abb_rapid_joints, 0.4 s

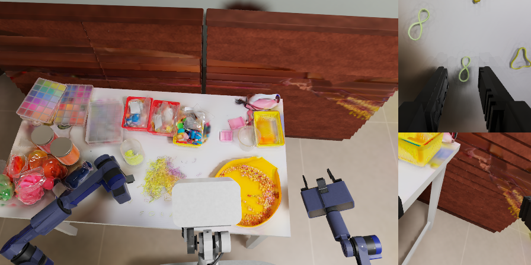R joints -84 67 106 -133 20 28 -11, 434 -425 99, 92 1 -38, 14 -94 31, 82. L joints 3 72 -34 -92 -44 102 14, 437 293 30, 0 1 -100, -93 -37 0, 21. Camera 79 13 1216, 44 -1 -90, -4 -100 0
T_ROB_R: MoveAbsJ [-83.6,66.9,106.0,-132.8,19.8,28.1,-11.0], vmax, fine, tool0;
T_ROB_R: g_MoveTo 82.0;
T_ROB_L: MoveAbsJ [2.8,71.8,-33.8,-91.9,-44.0,101.6,14.0], vmax, fine, tool0;
T_ROB_L: g_MoveTo 21.0;

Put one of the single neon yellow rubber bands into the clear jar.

T_ROB_R: MoveAbsJ [-83.5,67.2,105.8,-132.9,19.7,28.3,-11.1], vmax, fine, tool0;
T_ROB_L: MoveAbsJ [3.0,71.9,-33.4,-91.0,-43.6,100.8,14.2], vmax, fine, tool0;
T_ROB_L: g_MoveTo 20.2;
